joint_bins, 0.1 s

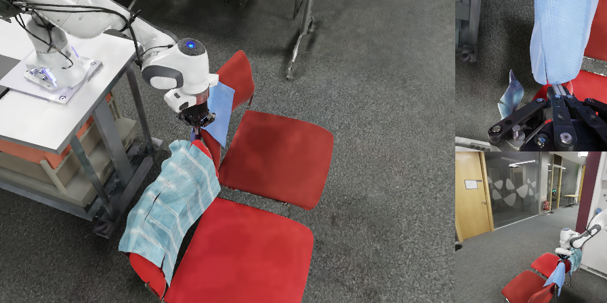R joints 124 -45 -132 -115 -48 136 99, 573 -81 776, -2 2 -100, 97 25 -2, 0. Camera 938 -782 1705, -21 56 -80, 94 35 0

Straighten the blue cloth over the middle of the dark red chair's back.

128 128 128 128 128 128 128 1
